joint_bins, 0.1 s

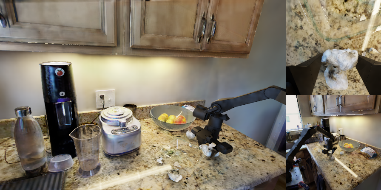R joints 20 142 107 -53 -6 -77, 435 177 36, 0 10 -99, 99 13 1, 59. Camera 20 698 502, 88 -36 -31, -36 -93 5

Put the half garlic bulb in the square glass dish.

128 125 129 127 126 142 159
